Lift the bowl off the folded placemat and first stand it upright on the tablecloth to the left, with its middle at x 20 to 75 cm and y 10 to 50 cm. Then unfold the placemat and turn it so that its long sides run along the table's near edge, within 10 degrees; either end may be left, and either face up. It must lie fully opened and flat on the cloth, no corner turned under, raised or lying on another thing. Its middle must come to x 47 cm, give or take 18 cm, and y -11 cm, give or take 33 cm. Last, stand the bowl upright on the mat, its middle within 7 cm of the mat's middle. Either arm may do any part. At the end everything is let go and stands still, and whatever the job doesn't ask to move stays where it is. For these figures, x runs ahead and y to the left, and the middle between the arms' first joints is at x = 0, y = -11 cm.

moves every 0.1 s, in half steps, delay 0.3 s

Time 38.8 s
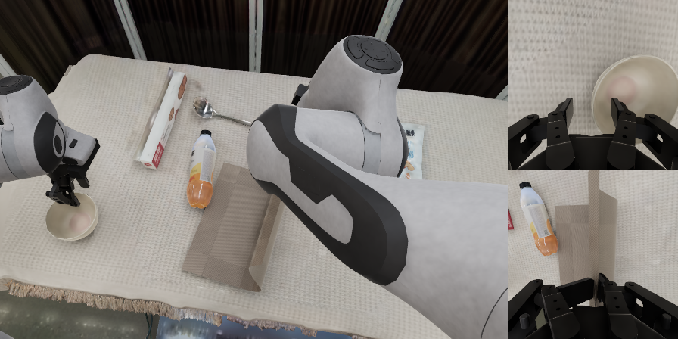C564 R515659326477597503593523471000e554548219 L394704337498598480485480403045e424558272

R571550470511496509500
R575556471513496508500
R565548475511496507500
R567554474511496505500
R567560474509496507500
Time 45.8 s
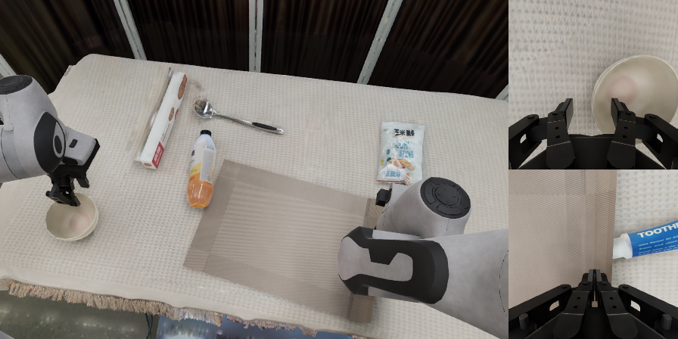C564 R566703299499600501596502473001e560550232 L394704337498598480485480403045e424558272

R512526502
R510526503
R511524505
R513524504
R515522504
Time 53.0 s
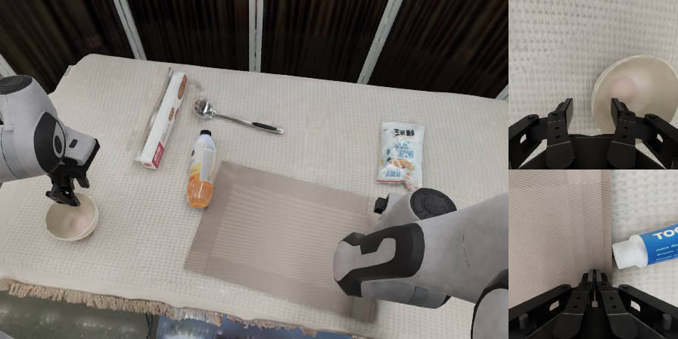C564 R569714299501600500595499468001e560555247 L394704337498598480485480403045e424558272

R505506491 L500500500502500500460
R501504494 L500500500502500500472
R503502495 L500500500502500500486
R505502495 L500500500502500500495
R505502495 L500500500502500500495
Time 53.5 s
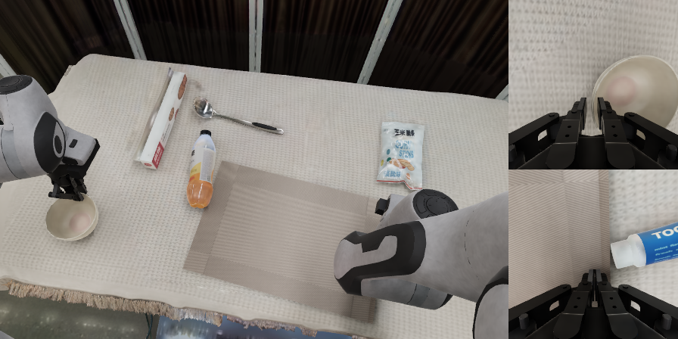C564 R569715298500600499595500469001e561555247 L394704337498598480485480403010e424558272

R505502495 L500500500502500500495
R505484495
R505470493
R505458493
R505458493
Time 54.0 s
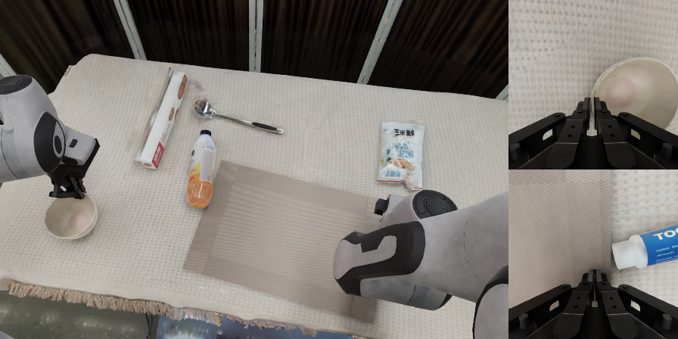C564 R569715298500600500595500470001e561555247 L394704337498598481486481403005e424558272

R505452491
R503450490
R503452490
R502454488
R502456488
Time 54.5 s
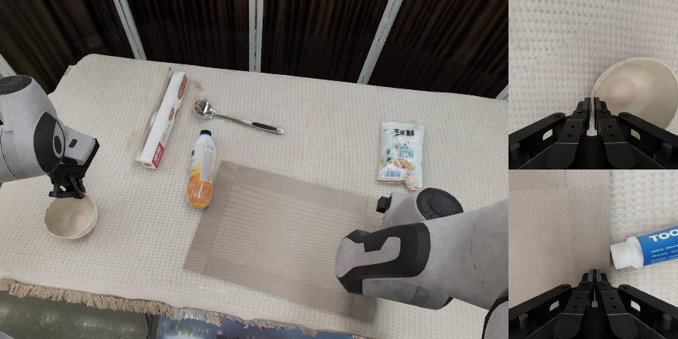C564 R569712299499600501595501470001e561554244 L393704337498598481486481403005e424558272

R502458488
R502460488
R502466488
R502472488
R502476486
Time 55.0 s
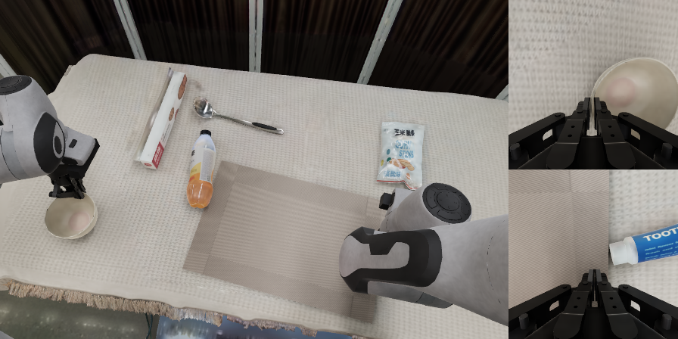C564 R569708299499600501596501472001e561552239 L393704337498598481486481403005e424558271

R502480486
R503480490
R499484494
R498490498
R496496501
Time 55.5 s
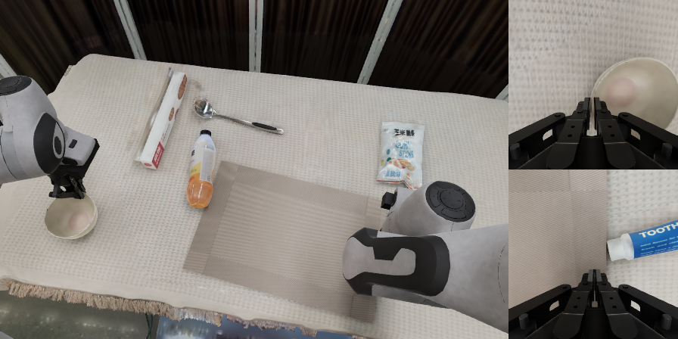C564 R570706298499600500596501471001e561550235 L393704337498598482486482403005e424558271

R496502501
R496504503
R498506502
R498504502
R500504502
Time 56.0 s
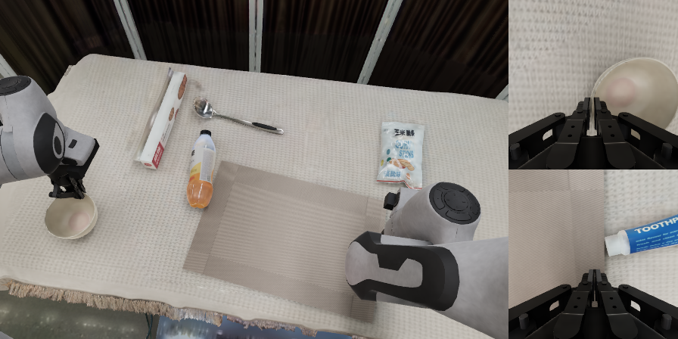C564 R570703297500600501596501471001e561550231 L393704337498598482486482403005e424558271

R500504502
R502504502
R502504502
R502504502
R508472501498500500540 L504464499
R514438500498500500540 L508428499
R535396501500500500540 L518382501
R551360503504500499535 L523342509
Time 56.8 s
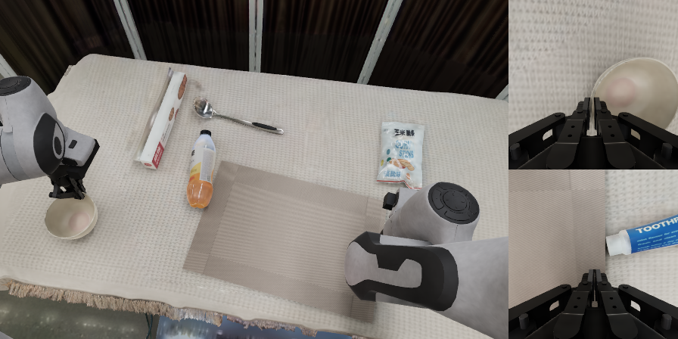C564 R570703297500600501596501471001e561550231 L394704337498598482485482403005e424558271

R567360501506502499523 L546350510
R576376495508500499512 L564374507505498505495
R580398491506498499500 L579408503505498507495
R559434490 L563446503503496508495
R561444491 L567470503501496508495
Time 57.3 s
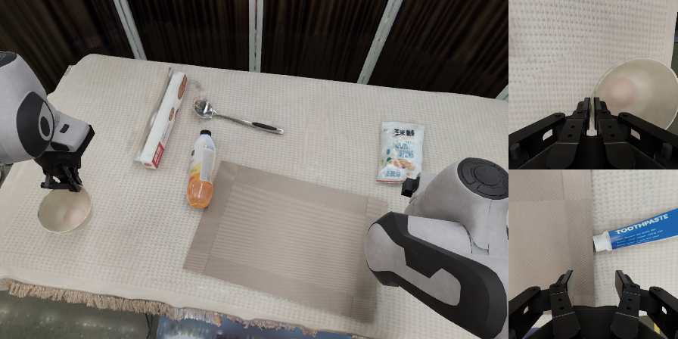C564 R576688298500600498595499470050e561548215 L399688336501598480484480403005e427553259

R564446495 L569480502501496506495
R574440496502494500500 L581484505501496506495
R564446497502494500500 L570482506503496506495
R560446496502494502500 L576480508503496506495
R554448494502494500500 L578478507505494503495
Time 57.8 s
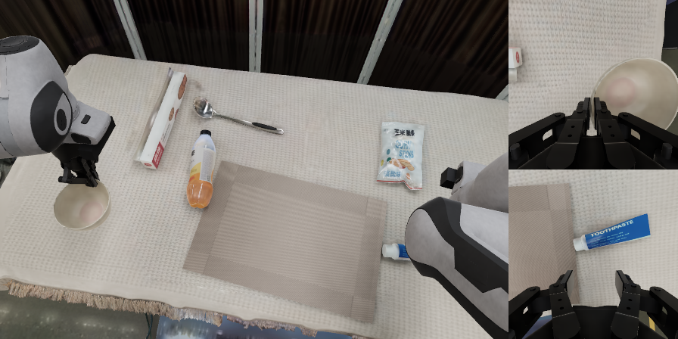C564 R586677297500600499595500469050e560549203 L411680334500598480484480403005e430550250

R554446494502494500500 L588476506505494503495
R546454494504494499500 L572476506505494503495
R531464494504494499500 L576478506505496503495
R517476494502494500500 L580478507505494503495
R507484493502492500500 L590478506505494503495
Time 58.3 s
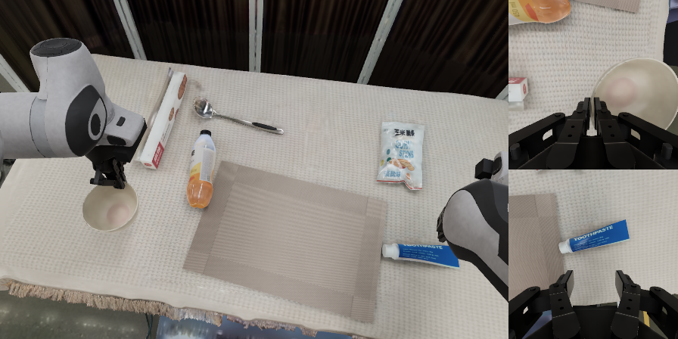C564 R598669297500600499595499468050e560549200 L428681333499598479483479404005e433549248

R503486494502492502500 L576478508505494503495
R503486495502492502500 L578478507505496503495
R503486495502494502500 L582478507505496503495
R503486495 L590478508505494503495
R502490498 L576478510505494503495
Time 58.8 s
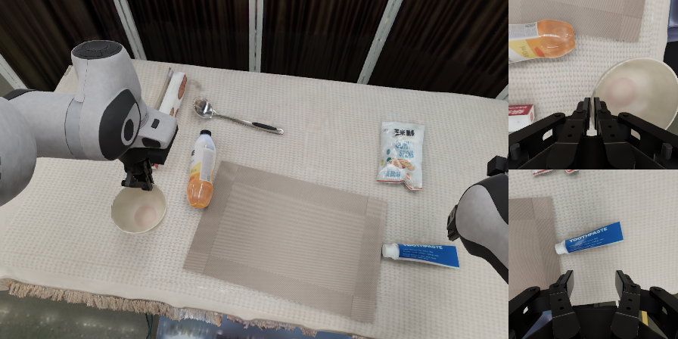C564 R600667297500600499595499469050e560549199 L443681332499598479484480404005e436549247

R498494498 L580478511505496503495
R496498501 L585478514505496503495
R494502501 L593478517505494503495
R492504501 L582478521505494503495
R494504501 L586480520503494504495
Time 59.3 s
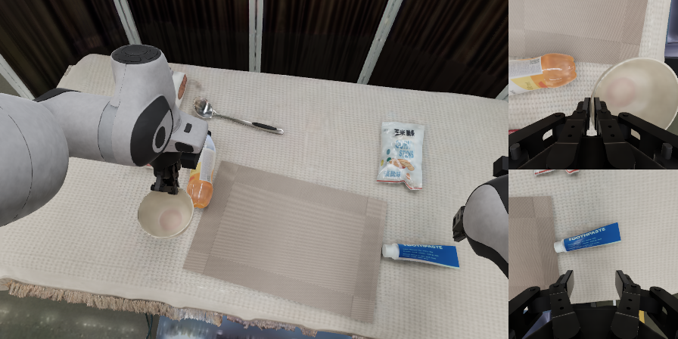C564 R601665296500600500596500471050e559550197 L456681330499598479483479404005e438549247

R494504501 L590484522
R496504501 L600488520
R498504500 L588492524
R500504500 L592494523
L596496525
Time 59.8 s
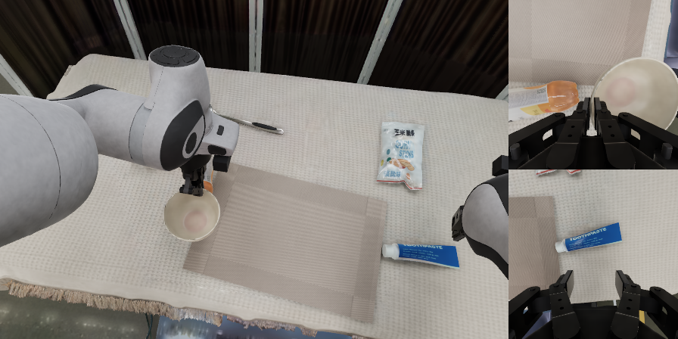C564 R601665296500600500596500471050e559550197 L470679328498598481484481403005e440549246

L604494524
L590494524
L596494523
L598496523
L608496521
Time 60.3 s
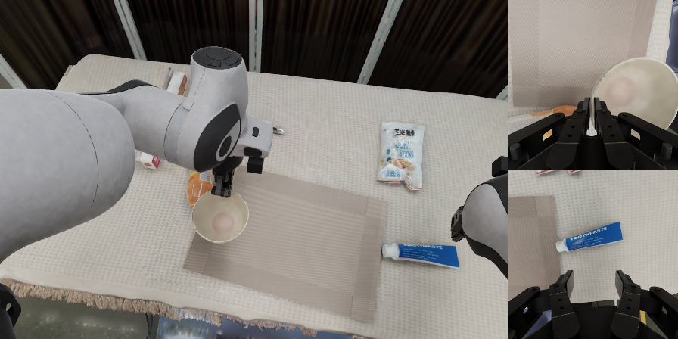C564 R600665296500600500596501471050e559550197 L486678327498598481484481403005e443550250

L594496521
L594508521
L594520523
L600530522
L586528526
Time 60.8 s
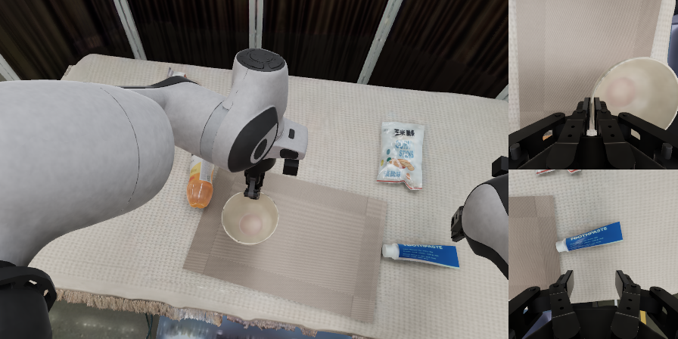C564 R600665296500600500596501471050e559550197 L500679327498598481484481403005e447552254

L575548530
L561564534506496503495
L553576535506498503495
L545570534506498503495
L539562535507498505495
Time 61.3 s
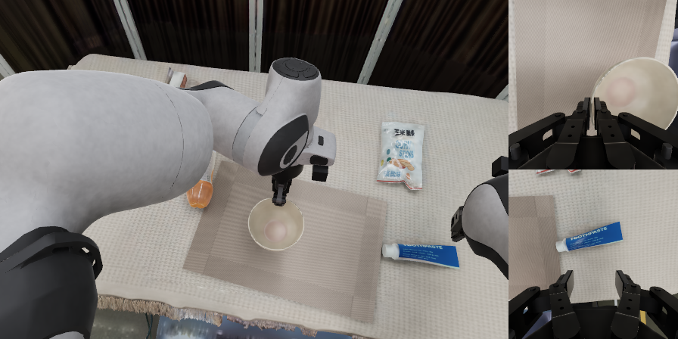C564 R600665296500600500596501471050e559550197 L513683324499598478484478404005e451555261

L535552535509498505495
L532542538509498505495
L527536537511498505495
L523528537511498505495
L519524538511498505495
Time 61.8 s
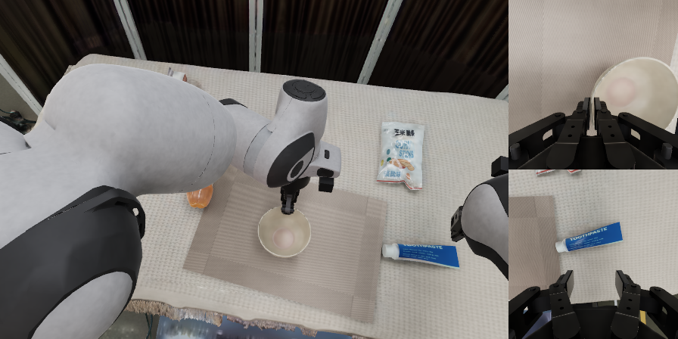C564 R601665296500600500596500471050e559550198 L519696324500597477484477404005e456560270

L517522538509498505495
L517522538509498505495
L515524538509498505495
L515524538511498505495
L515518536511498507540
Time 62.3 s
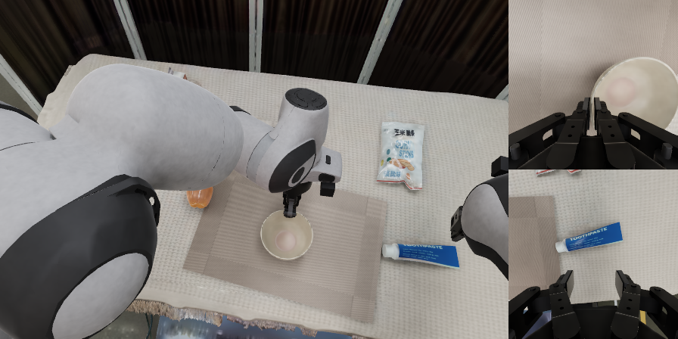C564 R601665296500600500596500471050e559550198 L520701324500597477484477404005e458563274

L515512536511498507540
L515508536509498505540
L515504536511498505528
L515506536509498505516
L514506530509498505505
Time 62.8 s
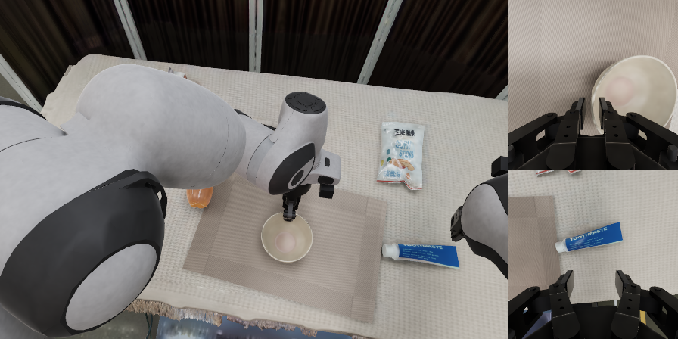C564 R601665296500600500596500471050e559550198 L520703324500597477485477404023e459564275

L511508521
L505506509
L501504504
hold
L496496501
